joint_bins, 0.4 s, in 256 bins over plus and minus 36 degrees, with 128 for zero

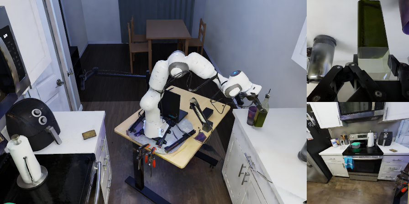R joints 101 16 18 -113 -17 169 13, -372 658 242, -33 56 -76, -87 -50 0, 59. Camera 1107 802 1160, -67 -48 -56, -58 81 0

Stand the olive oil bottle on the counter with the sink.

141 149 112 137 114 141 141 53
